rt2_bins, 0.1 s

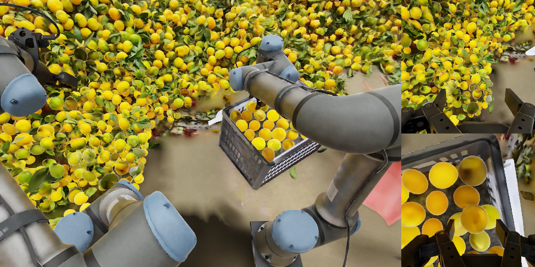R 566 -301 328, 0 0 -100, 96 27 0, 64. L 378 377 601, 47 -2 -88, 0 -100 2, 87. Camera -154 -26 1125, 57 -3 -82, -2 -100 2

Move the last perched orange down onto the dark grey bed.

0 128 128 124 128 128 128 66 128 128 128 128 128 128 0
